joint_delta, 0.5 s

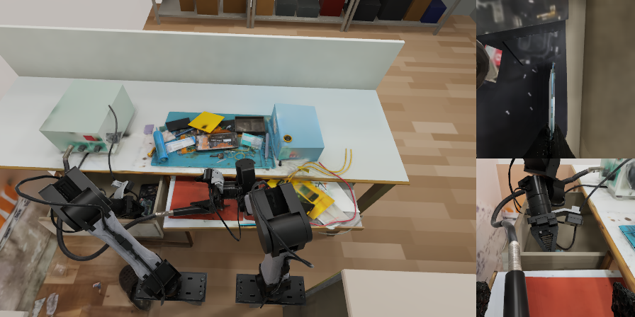R joints 17 100 33 37 -71 -28, 269 96 106, 0 98 -18, 100 -1 -2, 86. L joints 51 133 77 -58 35 54, 260 320 -52, 22 -63 -74, -1 -77 64, 2. Camera -85 -36 874, 54 0 -84, 3 -100 2

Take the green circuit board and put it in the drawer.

R500500502500500500501 L500504501493489500498
